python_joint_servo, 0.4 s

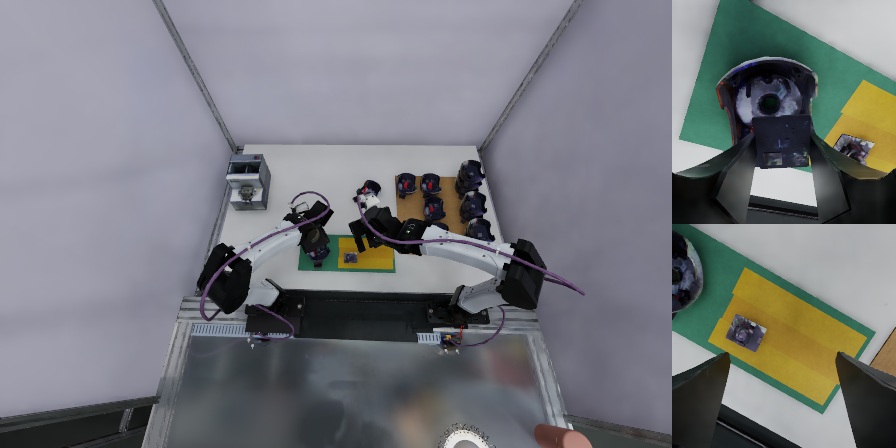R joints 61 83 62 -30 18 26, 213 -6 148, 57 37 -74, 50 -87 -5, 87. L joints -35 75 44 -41 -13 -62, 211 170 67, 37 3 -93, 46 -88 16, 41. Camera -182 57 966, 47 5 -88, 4 -100 -3
right.servo_j([1.060, 1.450, 1.079, -0.521, 0.321, 0.448])
right.gripper.move(0.087)
left.servo_j([-0.617, 1.310, 0.771, -0.719, -0.234, -1.089])
left.gripper.move(0.041)

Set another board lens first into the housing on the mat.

right.servo_j([1.060, 1.450, 1.082, -0.521, 0.321, 0.448])
left.servo_j([-0.612, 1.371, 0.786, -0.743, -0.270, -1.112])
left.gripper.move(0.028)
